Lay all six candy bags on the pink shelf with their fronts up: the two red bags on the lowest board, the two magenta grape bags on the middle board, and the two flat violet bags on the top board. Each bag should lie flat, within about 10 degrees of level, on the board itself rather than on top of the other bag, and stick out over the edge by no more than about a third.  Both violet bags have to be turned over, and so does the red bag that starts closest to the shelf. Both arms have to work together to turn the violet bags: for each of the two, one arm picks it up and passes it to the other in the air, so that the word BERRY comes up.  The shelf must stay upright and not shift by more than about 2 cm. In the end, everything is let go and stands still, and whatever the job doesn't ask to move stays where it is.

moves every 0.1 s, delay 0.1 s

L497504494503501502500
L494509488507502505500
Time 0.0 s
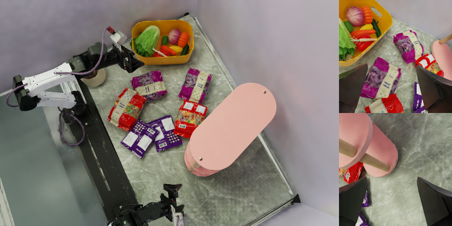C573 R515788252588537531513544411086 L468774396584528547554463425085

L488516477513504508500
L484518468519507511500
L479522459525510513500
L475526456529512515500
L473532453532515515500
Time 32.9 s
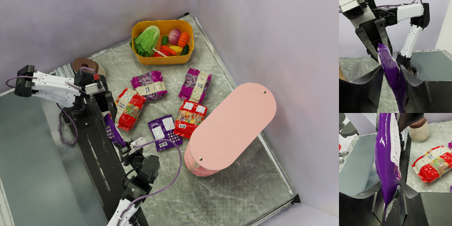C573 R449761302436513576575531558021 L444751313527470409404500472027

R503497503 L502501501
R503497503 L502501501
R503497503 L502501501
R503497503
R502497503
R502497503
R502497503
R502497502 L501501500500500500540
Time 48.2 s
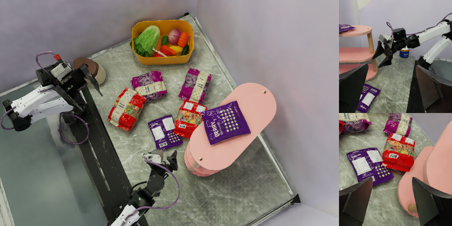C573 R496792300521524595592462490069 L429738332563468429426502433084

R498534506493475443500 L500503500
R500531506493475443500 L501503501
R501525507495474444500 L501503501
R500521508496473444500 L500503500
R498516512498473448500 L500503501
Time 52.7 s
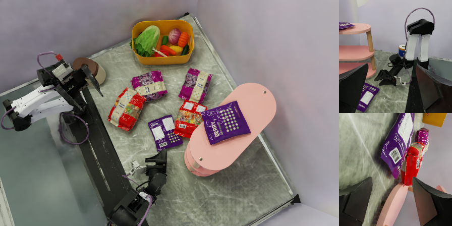C573 R492834304503539592503408539069 L429740332563469429425500434084

R510501527501507498500 L499498499
R512502526500507499500 L498498499
R513502525500507499500 L498498499
R513502524499507499500 L498498499
R513502523498507500500 L498498499
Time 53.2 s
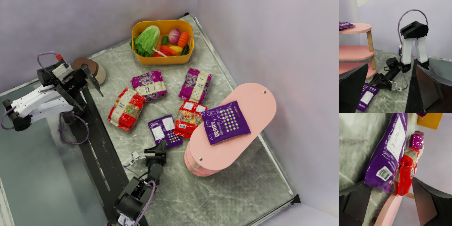C573 R492834314505537593502407537069 L429740332563469429425500434084

R512502523498506500500 L498498499
R512503523498506500500 L498498499
R511503515498506500500 L498498499
R510503508498505500500 L499499499
R509503502498505500460
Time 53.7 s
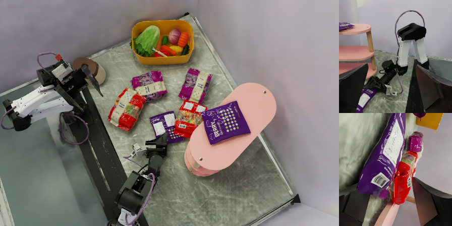C573 R493834322507537593503407536069 L429740332563469429425501434084

R509503501498504500460
R509501502498504499460
R509496504500504498468
R509495505501504498473 L503503501502501501500
R509496505500503498484 L506507502505500502500
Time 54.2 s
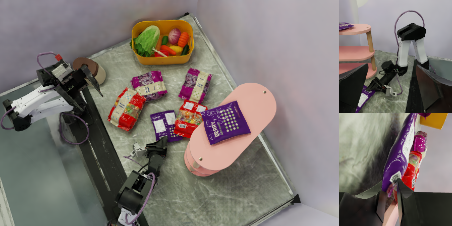C573 R494835322507538592504408538013 L429740332563469429425501434084

R508498504499503498488 L513515504509501503500
R508499504499503498488 L517522506513501504500
R508499504499503499489 L520526506515503504500
R508499503499503499490 L522528506517504504500
R504495493501503498490 L523529506517504503500
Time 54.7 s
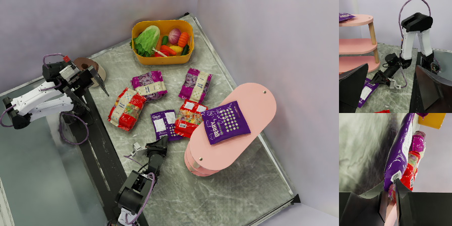C573 R494835323507538592504407538012 L436747335564480426425503434084

R501491482503503498490 L522530506516505502500
R498478472506503498490 L521532506515506502500
R497464466509503498490 L520533506514507503500
R499449471511502499490 L519531505514508502500
R503437477513502498491 L516530503513509501500
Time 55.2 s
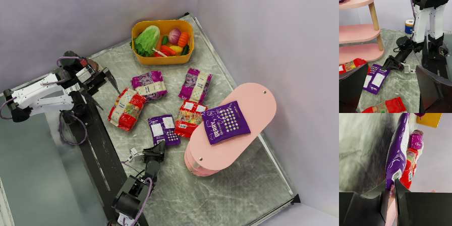C573 R490832315508536593505407536009 L444757339562494422422507438084

R500436483511500509492 L513530501512510501500
R495439484509497520492 L511529500511511501500
R489455484503495534492 L510526499509513500500
R482476484495492545493 L509524499508513499500
R477489486489491551493 L507525497506514499500
